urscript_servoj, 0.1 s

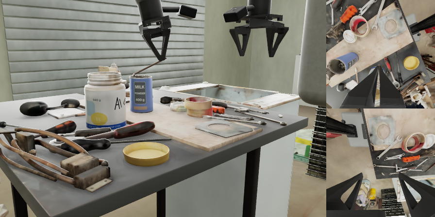R joints -54 73 -76 -142 -7 58 -57, 298 -176 202, -1 0 -100, 100 2 -1, 89. L joints -57 42 -68 -108 -6 27 -68, 414 47 193, -8 -21 -97, -91 41 -1, 4. Camera -194 450 221, 81 -55 -22, -56 -83 0
servoj([-0.9396, 1.2673, -1.3213, -2.4707, -0.1276, 1.0050, -1.0002]) # right
rq_move(2) # right
servoj([-0.9911, 0.7373, -1.1854, -1.8801, -0.1065, 0.4685, -1.1842]) # left
rq_move(245) # left

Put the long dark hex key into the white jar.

servoj([-0.9372, 1.2664, -1.3264, -2.4754, -0.1291, 1.0110, -0.9948]) # right
rq_move(4) # right
servoj([-0.9514, 0.8297, -1.0655, -1.8744, 0.0443, 0.4269, -1.1816]) # left
rq_move(255) # left
